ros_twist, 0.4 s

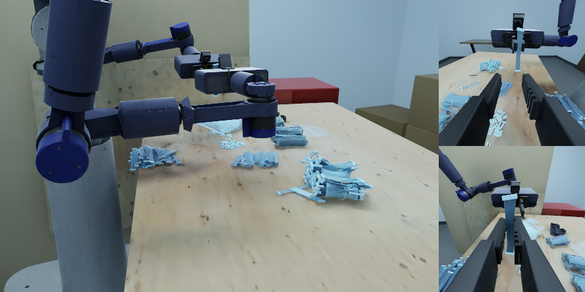R 353 -24 215, 9 99 -7, 100 -9 0, 8. L 374 72 196, -7 -98 -18, -100 8 0, 23. Camera -4 -915 365, 36 87 -33, 93 -38 0

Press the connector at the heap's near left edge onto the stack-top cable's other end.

right_twist: {linear: {x: -0.032, y: 0.008, z: -0.030}, angular: {x: -0.31, y: 0.02, z: 0.02}}
right_gripper: {position: 0.003}
left_twist: {linear: {x: -0.001, y: 0.012, z: 0.005}, angular: {x: 0.00, y: 0.00, z: 0.00}}
left_gripper: {position: 0.023}
